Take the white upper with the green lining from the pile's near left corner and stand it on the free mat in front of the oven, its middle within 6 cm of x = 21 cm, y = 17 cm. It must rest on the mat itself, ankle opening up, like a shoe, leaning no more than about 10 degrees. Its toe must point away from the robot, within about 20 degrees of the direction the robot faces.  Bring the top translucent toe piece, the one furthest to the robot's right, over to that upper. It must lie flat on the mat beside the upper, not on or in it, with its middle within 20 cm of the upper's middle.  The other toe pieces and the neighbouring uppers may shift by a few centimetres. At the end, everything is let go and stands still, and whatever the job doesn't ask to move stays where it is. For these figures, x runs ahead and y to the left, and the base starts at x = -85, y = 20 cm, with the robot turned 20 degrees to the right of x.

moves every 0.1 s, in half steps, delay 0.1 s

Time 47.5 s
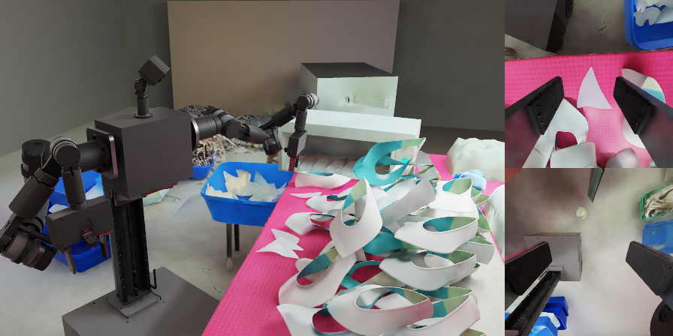C521 R390669509505600500432504427086e347644495 L548679723489599502534502594055e518644756 E546546

done
